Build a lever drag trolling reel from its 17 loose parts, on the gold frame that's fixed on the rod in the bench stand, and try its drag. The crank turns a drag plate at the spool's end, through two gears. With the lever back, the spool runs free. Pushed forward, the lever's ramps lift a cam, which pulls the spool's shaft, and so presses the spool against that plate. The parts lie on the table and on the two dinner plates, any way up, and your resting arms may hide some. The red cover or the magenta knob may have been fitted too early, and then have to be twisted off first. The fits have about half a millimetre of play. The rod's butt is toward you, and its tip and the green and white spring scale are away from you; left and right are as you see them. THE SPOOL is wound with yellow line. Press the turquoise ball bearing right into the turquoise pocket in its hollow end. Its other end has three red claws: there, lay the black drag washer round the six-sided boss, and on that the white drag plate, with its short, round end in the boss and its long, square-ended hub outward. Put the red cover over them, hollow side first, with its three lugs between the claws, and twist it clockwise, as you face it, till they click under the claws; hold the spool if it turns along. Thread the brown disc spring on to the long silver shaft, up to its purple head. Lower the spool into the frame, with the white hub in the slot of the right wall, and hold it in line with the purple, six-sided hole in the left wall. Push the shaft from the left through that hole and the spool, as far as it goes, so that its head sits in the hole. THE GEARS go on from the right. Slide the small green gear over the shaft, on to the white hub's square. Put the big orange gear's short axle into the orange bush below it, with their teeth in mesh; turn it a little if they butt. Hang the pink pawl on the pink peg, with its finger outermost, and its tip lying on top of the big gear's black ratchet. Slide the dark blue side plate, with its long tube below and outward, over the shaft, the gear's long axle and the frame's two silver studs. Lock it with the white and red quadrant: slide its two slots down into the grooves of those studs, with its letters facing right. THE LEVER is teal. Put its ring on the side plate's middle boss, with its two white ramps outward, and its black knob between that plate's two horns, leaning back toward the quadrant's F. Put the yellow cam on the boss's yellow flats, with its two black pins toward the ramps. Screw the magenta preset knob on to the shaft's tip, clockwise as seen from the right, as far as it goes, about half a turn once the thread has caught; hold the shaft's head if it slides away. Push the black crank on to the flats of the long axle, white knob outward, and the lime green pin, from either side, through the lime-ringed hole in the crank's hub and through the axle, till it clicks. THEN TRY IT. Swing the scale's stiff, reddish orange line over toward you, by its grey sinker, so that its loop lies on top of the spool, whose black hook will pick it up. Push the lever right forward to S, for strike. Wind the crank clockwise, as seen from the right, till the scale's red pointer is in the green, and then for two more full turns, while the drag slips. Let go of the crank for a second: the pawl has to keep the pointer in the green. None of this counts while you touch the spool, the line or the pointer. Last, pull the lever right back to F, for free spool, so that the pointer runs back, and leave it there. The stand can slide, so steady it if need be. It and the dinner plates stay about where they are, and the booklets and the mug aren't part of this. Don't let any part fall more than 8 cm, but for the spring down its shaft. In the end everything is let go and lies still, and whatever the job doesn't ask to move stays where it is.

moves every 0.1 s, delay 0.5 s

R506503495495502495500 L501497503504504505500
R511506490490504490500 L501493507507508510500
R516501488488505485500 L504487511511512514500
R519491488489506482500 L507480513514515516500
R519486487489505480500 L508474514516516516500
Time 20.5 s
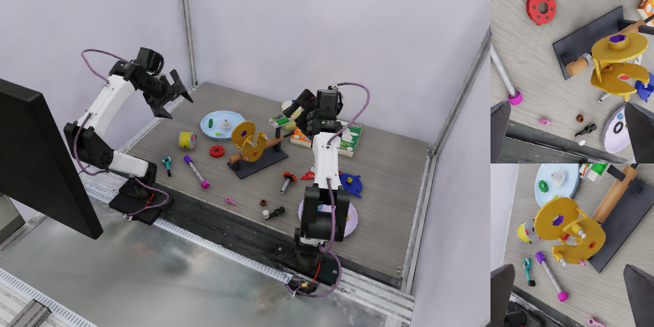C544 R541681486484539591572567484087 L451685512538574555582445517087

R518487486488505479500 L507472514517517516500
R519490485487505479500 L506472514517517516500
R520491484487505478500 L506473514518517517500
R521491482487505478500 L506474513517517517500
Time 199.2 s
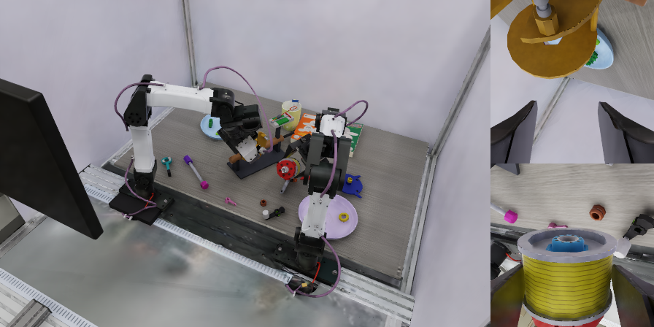C544 R538722469460587529558548435066 L491709497522581554423549458045

R498484503506485484490 L465513515491482500500
R498486505506484483490 L464514513490481500500
R495483509508481480490 L459515515489477498500
R493483515509479480490 L455514517489474498500
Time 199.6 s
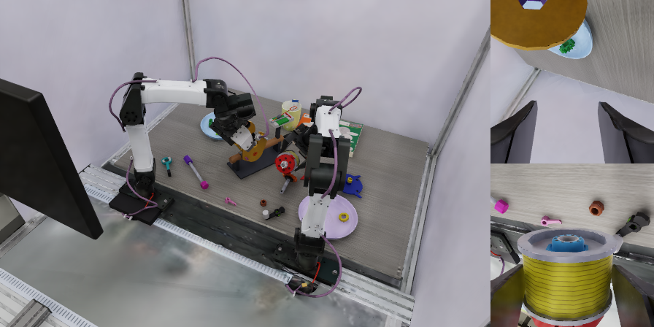C544 R536715470465589529572545448066 L482708503516584552433548443045

R493487517508479479490 L457515514489474497500
R493490519508480478490 L460516510488475497500
R493492522509480478490 L461518508488474497500
R492492524510480478490 L462518506487474497500
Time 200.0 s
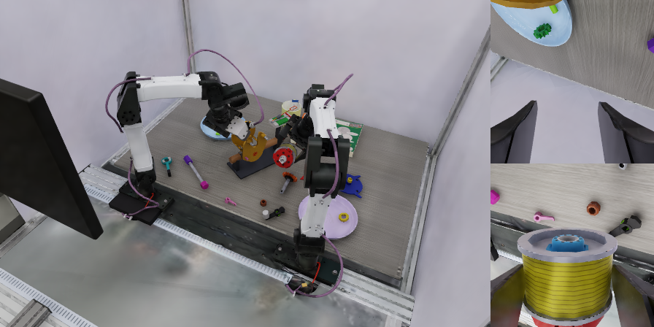C544 R533707473471590532585540465066 L473708510510587548448546428045

R491493528510480478490 L464519504488474497500
R490494531511480477490 L466519503488474497500
R488496533511480477490 L469519501488474496500
R488497534512480477490 L470519500488474496500
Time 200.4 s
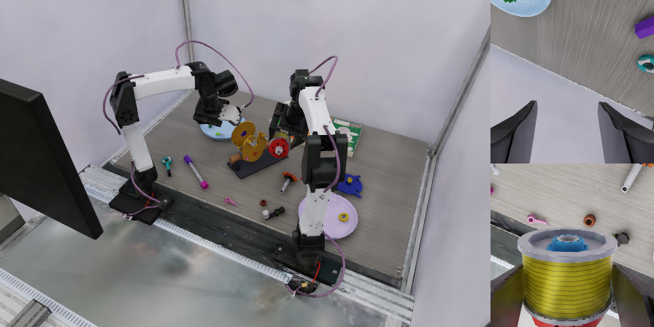C544 R527700478477591536595529488066 L462708516503590543472542414045

R487498537512480477490 L473519498488473496500
R486498540513480477490 L475520497488473496500
R484500543514480477490 L477521496488473495500
R482501545514480477490 L479522496488473495500
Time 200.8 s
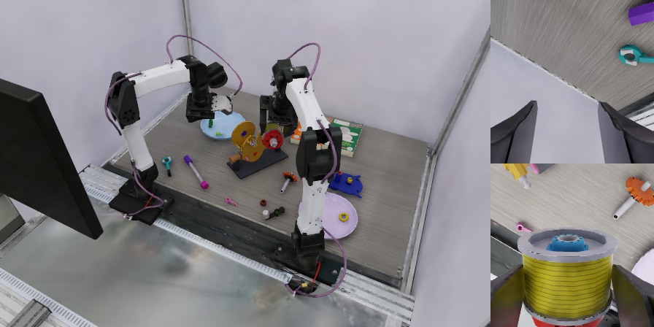C544 R521697485482590540598515511066 L453710520498593537498537407045

R480503546514482479490 L482523496488474496500
R478502549515484482490 L485525494487475496500
R484502541513489485490 L490524493488480498500
R486508538513490486490 L490525492488479497500
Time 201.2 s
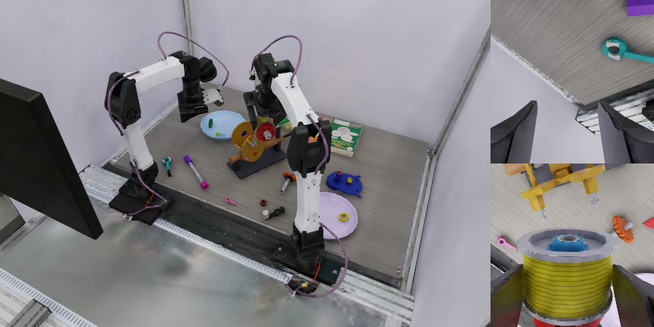C544 R514696495486588545594498533066 L446711522495595530524530408045

R486514537512491487490 L490526492487477497500
R490511531511493489490 L489527491486474496500
R494509525509496491490 L489529491486472496500
R499504519508499493490 L492529489486472495500
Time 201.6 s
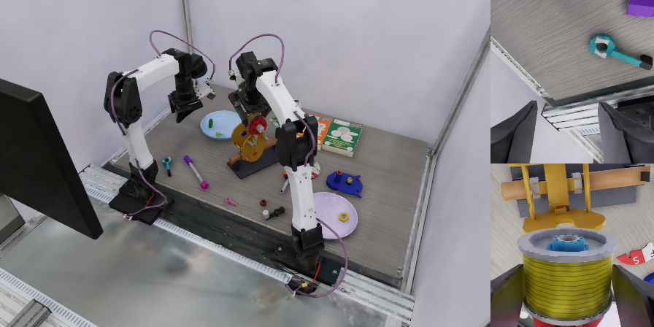C544 R506699505489587549585483550066 L441713524494597524547523415045

R502499516508501494490 L494529489486471495500
R502499514508502495490 L496529490487471495500
R502499513507502495490 L498530490487471495500
R501500511506502496490 L500531490487471494500
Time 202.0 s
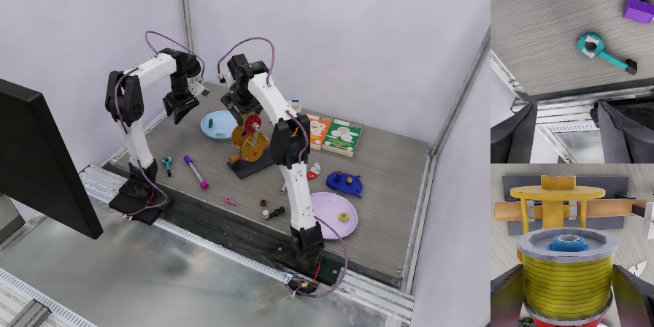C544 R503702510489585551579476556066 L438715525494598518563517425045

R502499508504501497490 L502531491488471494500
R502501505503501498490 L505531493488470493500
R502502503 L507531492488470493500
R501502500 L509531493489470493500
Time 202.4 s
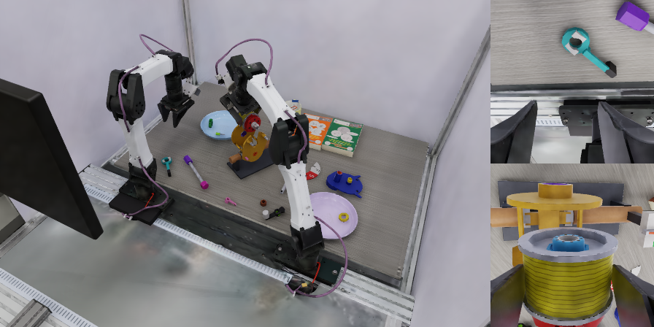C544 R503702512491584554578473556066 L436720524495600508583508446045

R500497499 L509532492489470493500
R500496499 L511532492489470493500
R499497499 L512532493488470493500
R499497499 L514533493488470493500
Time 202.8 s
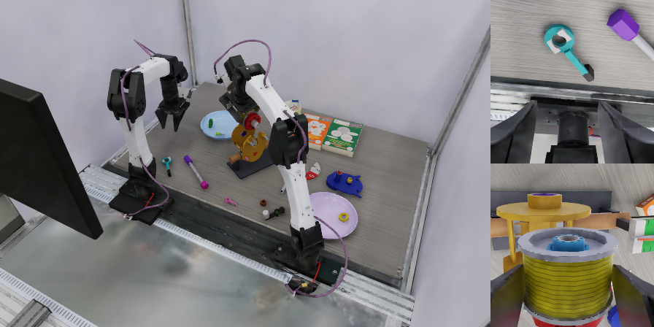C544 R503703515494582557578468554066 L435724524499600501595501469045

R499497499 L516533494488469493500
R499497499 L516534491488471493500
R500497499 L515532491488474494500
R500497499 L513528491490479495500
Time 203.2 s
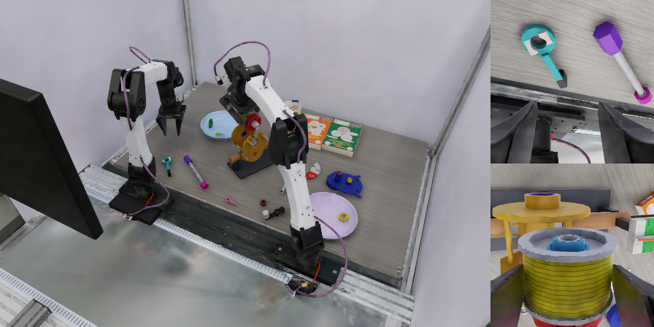C544 R503703515495582557578468554066 L437730523505600495600495496045

R499497499 L512525491491483496500
R499497499 L511523491492486496500
R499497499 L509521491491489496500
R500497499 L509520490491490497500
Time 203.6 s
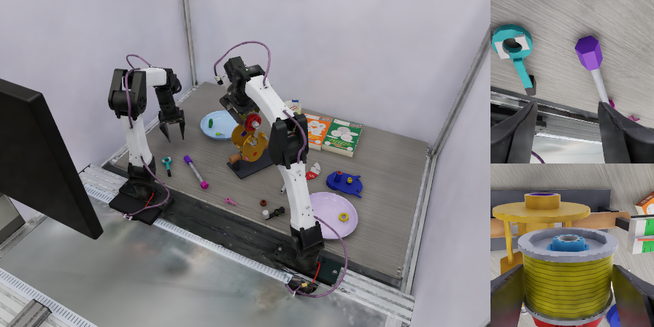C544 R503703515495582557578468554066 L440737523512599492597490521045

R499497499 L508520490491491497500
R500497499 L508521488491491497500
R500497499 L508520487491492497500
L506517488492494498500
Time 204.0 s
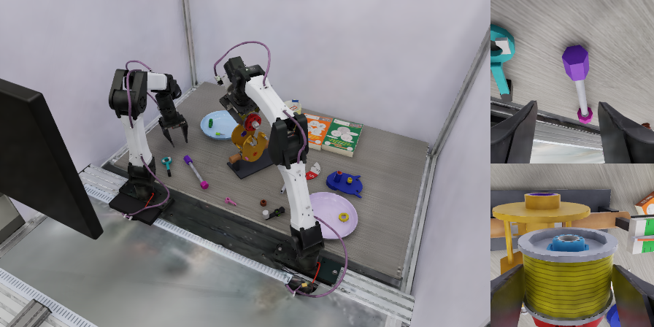C544 R503703515495582557578468554066 L442740523515598490593489534045

L505515489493495498500
L504513489493497498500
L503513488493498498500
L503512488493498499500
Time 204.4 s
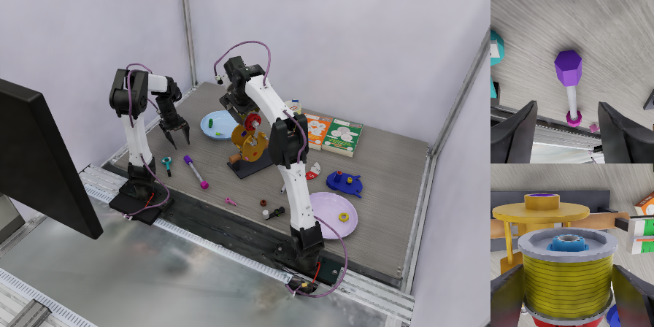C544 R503702515494582557578468554066 L444743523518598489591488541045

L502512488493498499500
L502510489494499499500
L501506494496499499500
L501502498
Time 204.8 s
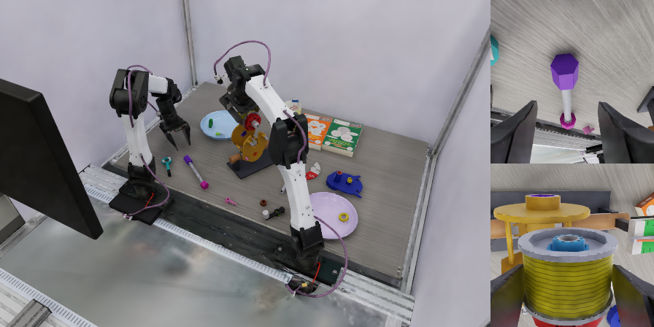C544 R503702515494582557578468554066 L444743523518598490589488543045

hold
hold
hold
hold
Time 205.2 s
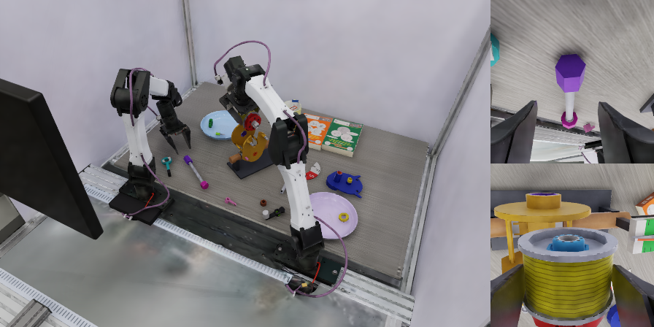C544 R503703515494582557578468554066 L445747520519597484589490545045

R499504502
R498508504502500501490
R498514504
R498519504
R497521505
R497522507
R497521506
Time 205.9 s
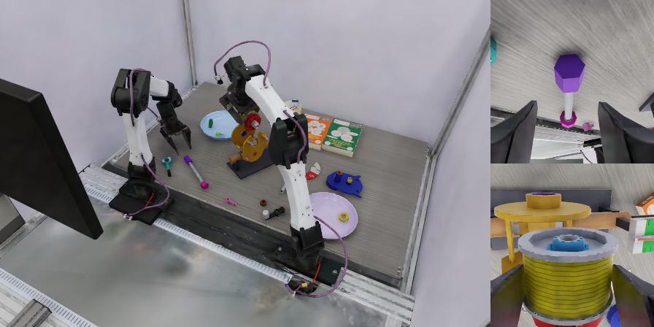C544 R503703515494582557578468554066 L445747521520597484589489545045

R497519506
R498515505
R498513505
R499513503501500501490
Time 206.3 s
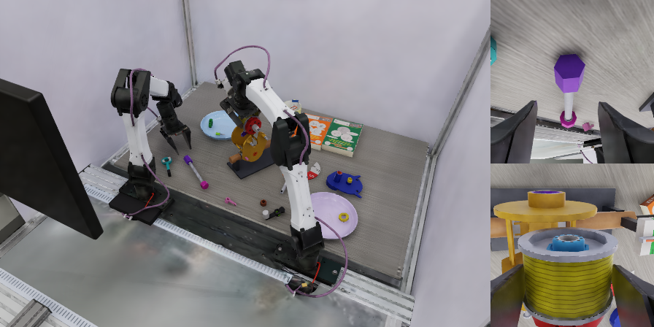C544 R503708514494582557578468554066 L445747521520597484589489545045

R499513503
R500514502
R500513502
R500511501
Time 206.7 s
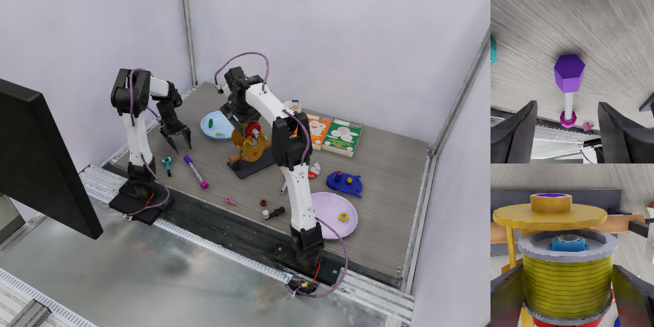C544 R503712514494582557578468554066 L445747521520597484589489545045

R500507503
R500506503
R500507502
R501507501
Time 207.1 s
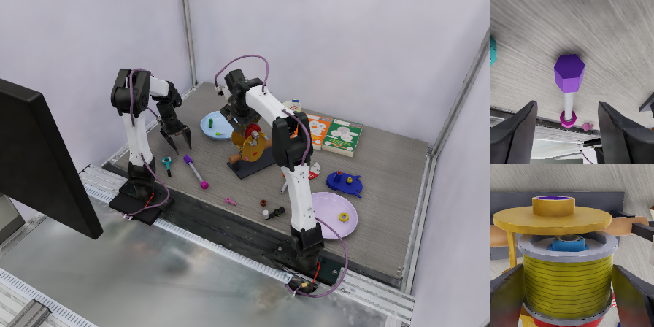C544 R503714514494582557578468555066 L445747521520597484589489545045

R501506501
R501504501
hold
hold
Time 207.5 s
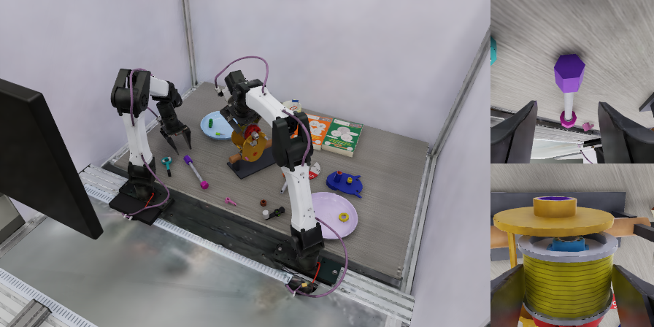C544 R503714514493582557578468554066 L445747520520597484589489545045

hold
hold
hold
hold
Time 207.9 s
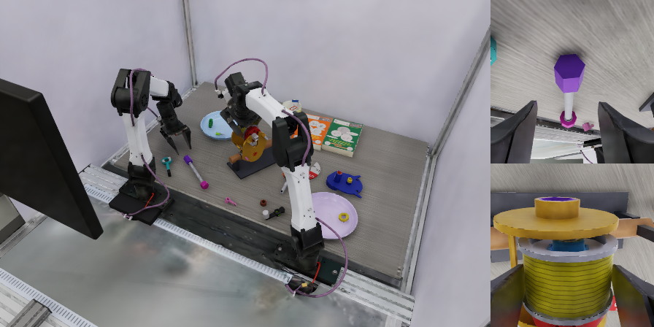C544 R503716515493582557578468554066 L445747520520597484589489545045

R501500499
R501502499
R501504499
R501506500
R500506501
R499506502
R499506502
R499506502
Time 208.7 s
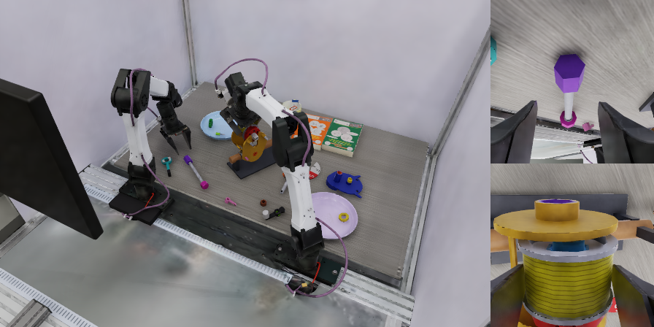C544 R503716514493582557578468554066 L445747520520597484589489545045

R499505502
R499504502
R499505501
R499506501
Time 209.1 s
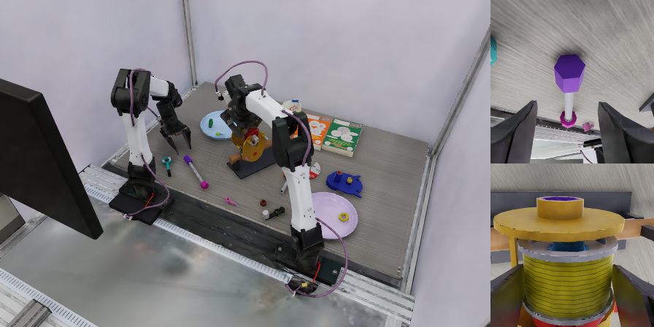C544 R503719514493582557578469555066 L445747520520597484589489545045

R500506501
R500506502
R500506502
R499506501
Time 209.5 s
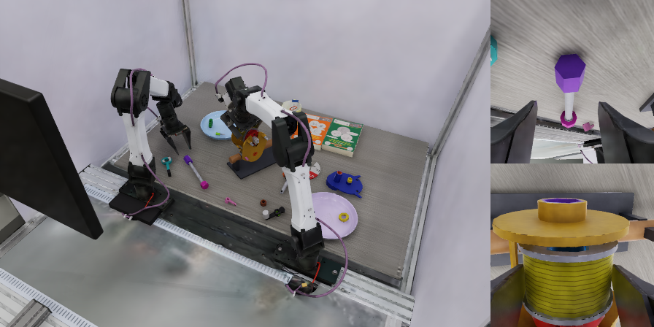C544 R503720514493582557578468555066 L445747520520597484589490545045

R499506501
R499506501
R499505501
R499503502
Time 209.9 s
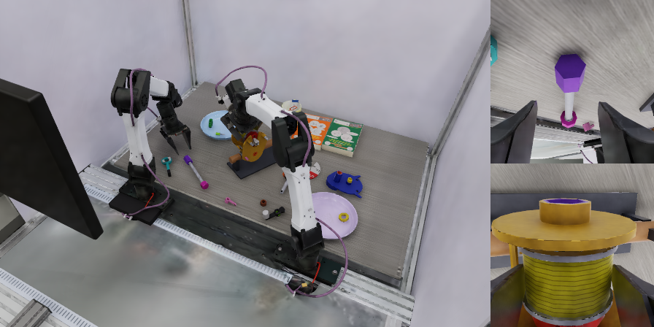C544 R503722514493582557578469555066 L445747520520597484589490545045

R499501501
hold
hold
R500501501498501499490
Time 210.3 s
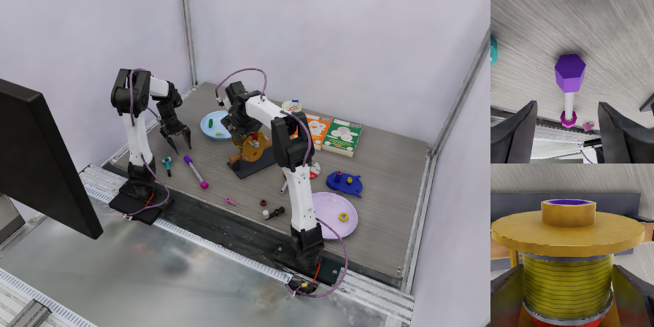C544 R503725514493582557578469555066 L445747520520597484589490545045

R500502501496501497490
R500503501495500496490
R500506501493500495490
R501514500492501494490
R503520498490501493490
R503520498491501494490
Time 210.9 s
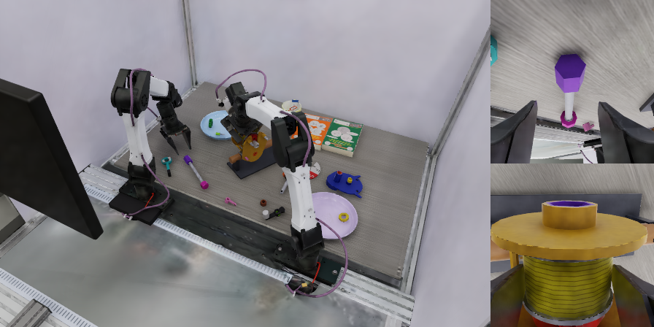C544 R503724514493582557578468555066 L445747520520597484589490545045

R502516498493500495490
R502513499495500496490
R502512499496500496490
R502511500496501497490
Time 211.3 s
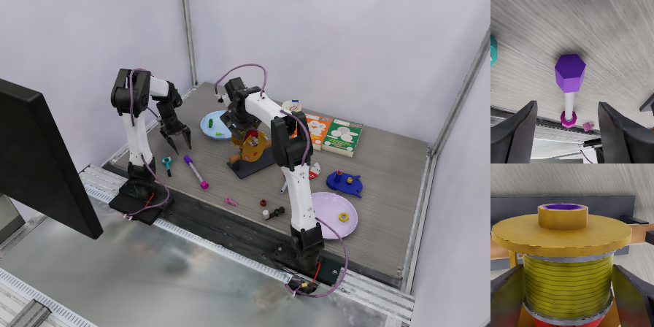C544 R502722515494583555577469555066 L445747520520597484589490545045

R502508499497501497490
R501504500
R501499500
R500498500
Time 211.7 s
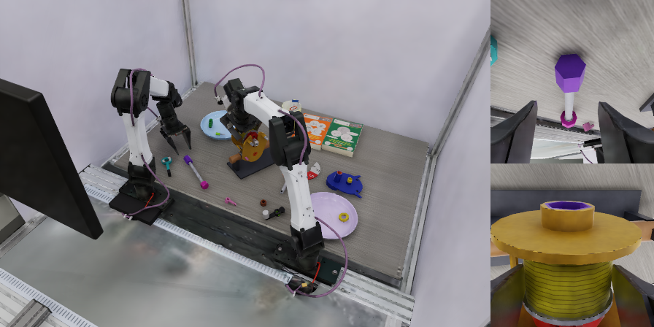C544 R503724515496585552577469556066 L445747520520597484589490545045

hold
R499499500501500500516
R499499500501500500516
R499499500501500500515
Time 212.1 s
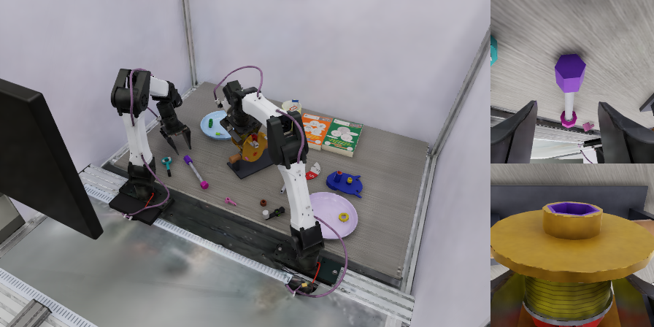C544 R503727514498587550576469557066 L445747520520597484589490545045

hold
R497499499
R497500499
R498500499
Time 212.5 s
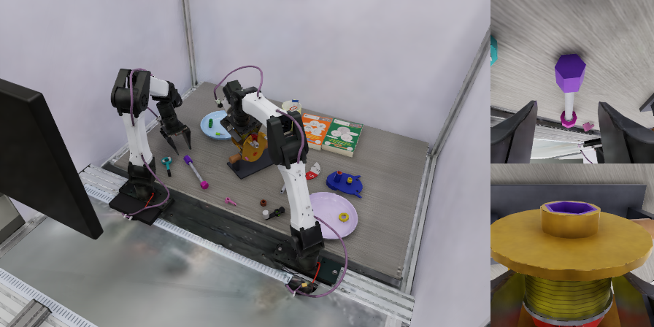C544 R504727514499587550576469556079 L445747520520597484589490545045

hold
hold
hold
R500501498
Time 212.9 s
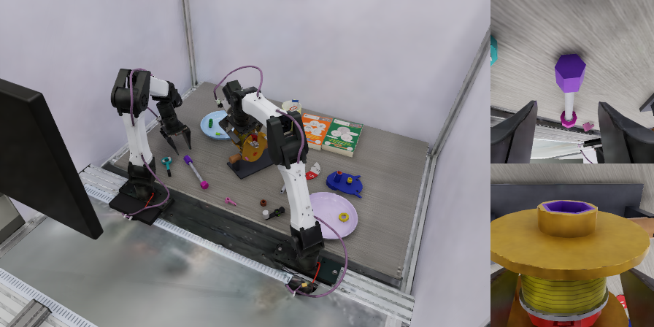C544 R504727514499587550576468556081 L445747520520597484589490545045

R500501498
hold
hold
R500498499
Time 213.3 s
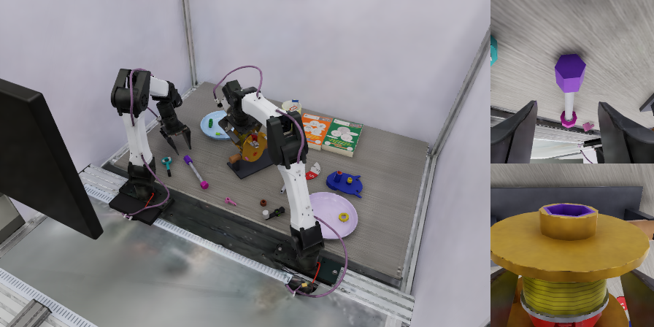C544 R503726515499586551576468556081 L445747520520597484589490545045

R500498499
R500498499
R500498499
hold
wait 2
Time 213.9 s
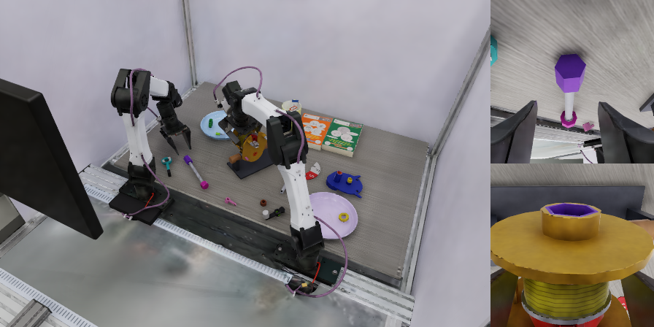C544 R503727514499586550576468556081 L445747520520597484589490545045

hold
R502493493498500499500 L502507501501500500500
R504486486497501499500 L504514503502500500500
R503477480495501500500 L505521502
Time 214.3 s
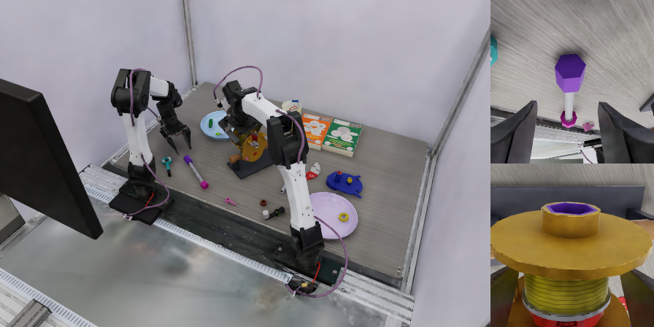C544 R503726514498586551576468556081 L445747520520597484589490545045

R501468477495502502500 L506525503502501500500
R497458478496504507500 L507525501501501501500
R495453478497506510500 L507524500
R496464482497506509500 L505517501501500501500
R497469483496508511462 L503511503
R497474483494509513462 L502506506
R496475484493511516472 L502504506
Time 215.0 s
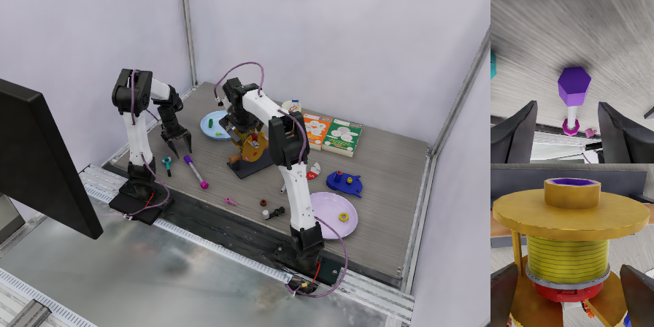C544 R504720509498588547577471556081 L446752519519597482589491544045

R497472486493512518500 L502503505
R498474486493513519500 L501503505
R500476486492514520500 L501503504
R499478486492514520500 L501502503
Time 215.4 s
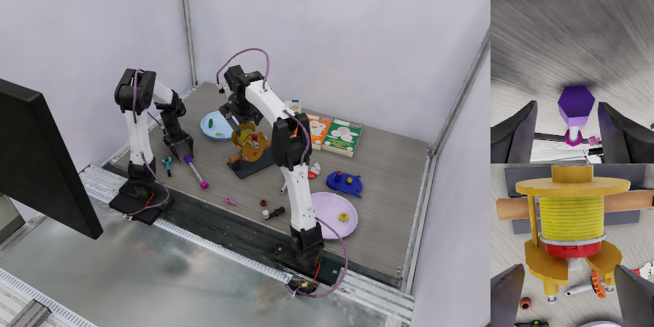C544 R501709505491588547583481552045 L447756518518597481590492544045

R497478486493514520500
R496479487494514521500
R495480488494513521500
R496484488494513521500
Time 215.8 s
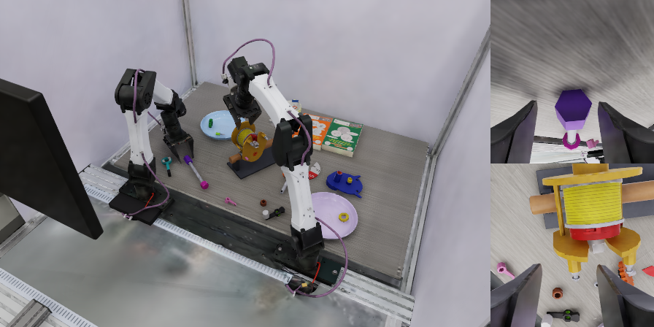C544 R499701502481587545590498543043 L447757519518597483589491544045

R495488492494513521500
R494493494493513521500
R493493496494513521500
R492494497495513521500
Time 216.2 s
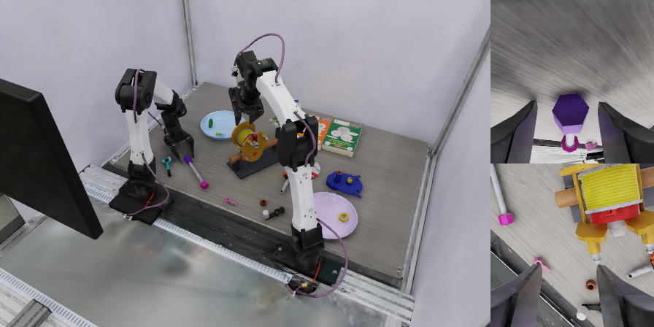C544 R498695498471585544594516530043 L447757519518597483589491544045

R492494497495513522500
R492495498496513522500
R493495500497513522500
R493498501497513522500
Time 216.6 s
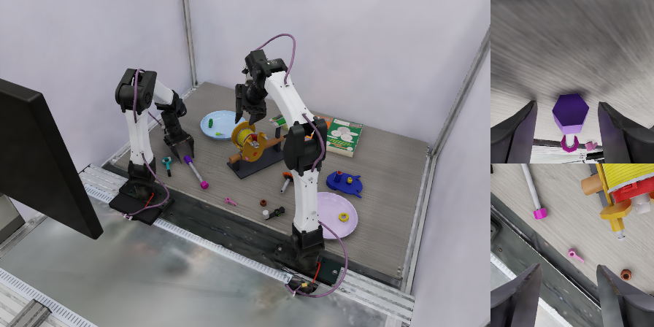C544 R497691493462582543592535517043 L447757519518597483589491544045

R492498501497512522500
R492500502497512523500
R492501502497512523500
R493503502497513523500
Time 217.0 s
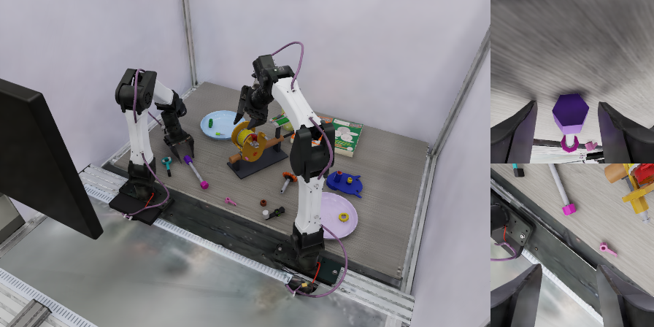C544 R496691489453577544586551502043 L447757519518597483589491544045

R493503503497513523500
R493504504498513523500
R493506504498512522500
R494508504498512522500
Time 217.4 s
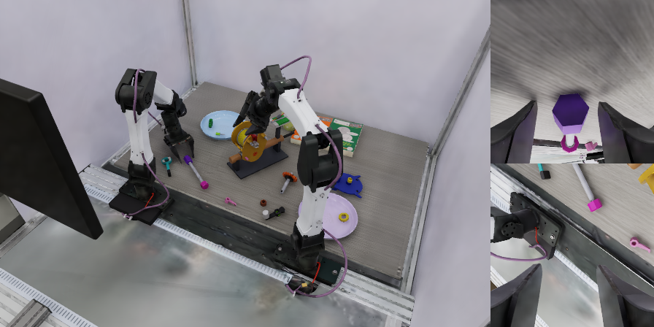C544 R495693485445570546575566489043 L447757519518597483589491544045

R494508504498512523500
R495510504499513523500
R496510504499513523500
R496510505500513523500
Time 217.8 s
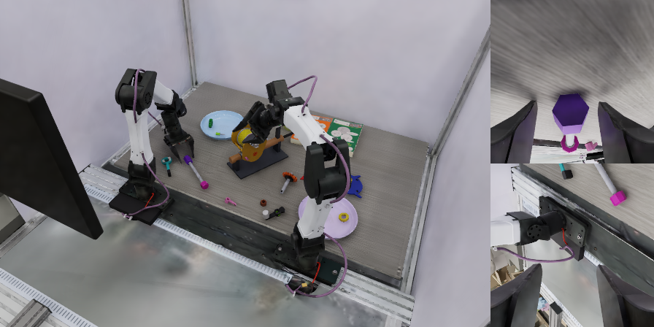C544 R494697482439562550559577476043 L447757519518597483589491544045

R495510506500513523500
R495511505501513524500
R496511505502513524500
R495510505503513524500
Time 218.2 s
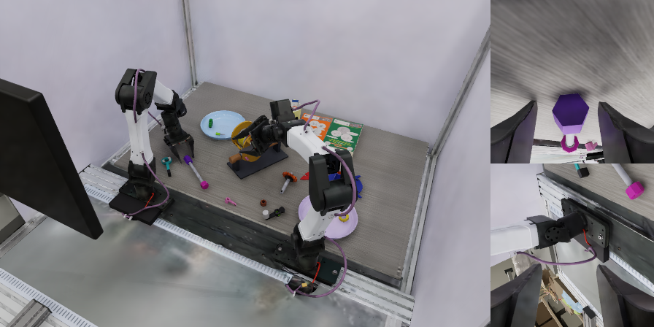C544 R493704478436553555540585465043 L447757519518597483589491544045

R494507505505513524500
R495512505504512521500
R497518504501510516500
R498520504499508512500
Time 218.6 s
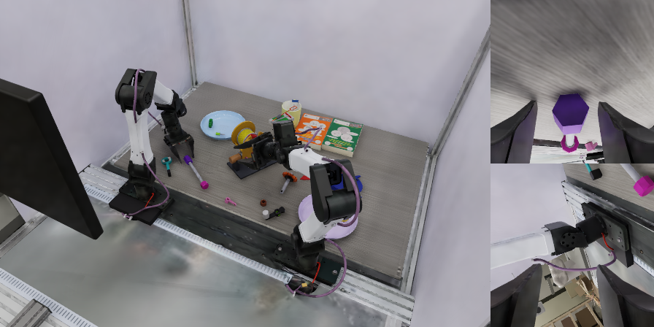C544 R493712476434543561518588457043 L447757519518597483589491544045

R499516504500507509500
R498512503501506508500
R499511503501505506500
R500509502501504505500
